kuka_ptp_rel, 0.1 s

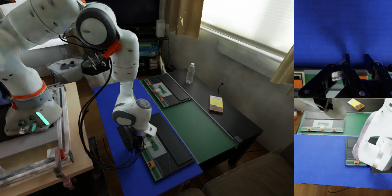R joints -16 66 -4 -121 9 178 -30, 370 -172 40, -17 -1 -99, -5 100 0, 34. Camera 236 -642 856, 30 69 -66, 92 -40 0

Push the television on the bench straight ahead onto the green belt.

PTP_REL {A1 0.08, A2 0.02, A3 -0.03, A4 0.26, A5 0.01, A6 -0.26, A7 0.06}
